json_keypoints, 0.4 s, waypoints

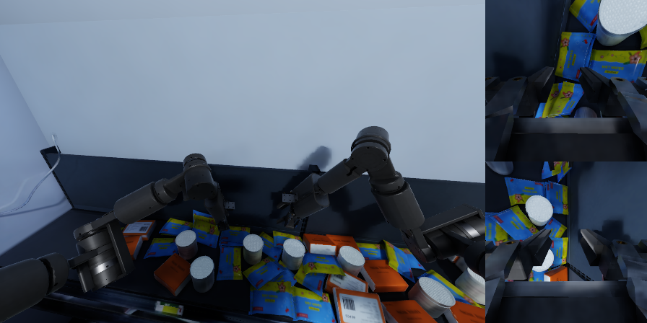R 543 -140 208, 42 32 -85, 91 -13 40, 45. L 595 60 125, 34 -16 -92, -94 -9 -33, 39. Base. Camera 107 -1 629, 90 -1 -44, 0 -100 1
{"right": {"points": [492.6, -178.7, 310.2, 514.2, -136.0, 195.5, 572.6, -144.4, 221.5]}, "left": {"points": [553.6, 79.5, 235.6, 567.1, 57.1, 114.8, 622.7, 62.4, 134.6]}, "base": [0.0, 0.0, 0.000]}

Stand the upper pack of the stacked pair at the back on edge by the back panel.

{"right": {"points": [492.5, -178.6, 310.2, 513.7, -135.9, 195.4, 572.9, -144.4, 221.7]}, "left": {"points": [552.3, 33.8, 176.4, 566.9, 29.5, 53.7, 622.1, 39.7, 74.4]}}
